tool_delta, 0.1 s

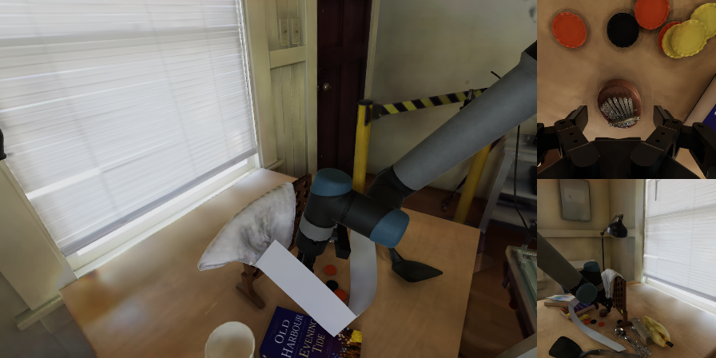R 28 546 476, -27 96 3, -14 0 -99, 75. Camera 581, -5 48 88, 100 10 0

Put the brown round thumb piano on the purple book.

R499500511500500500460
